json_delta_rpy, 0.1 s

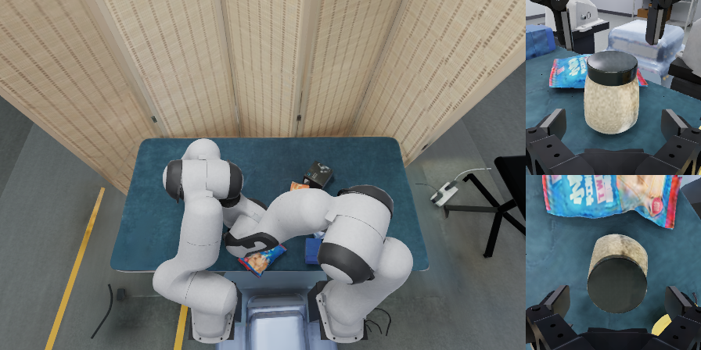R 247 152 119, 0 2 -100, -76 65 1, 85. L 309 202 74, -75 -57 -35, -61 79 2, 85. Camera -122 25 1242, 49 2 -87, 0 -100 -2

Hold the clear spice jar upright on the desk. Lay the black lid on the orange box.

{"right": {"position": {"x": 0.5, "y": 0.1, "z": -0.2}}}
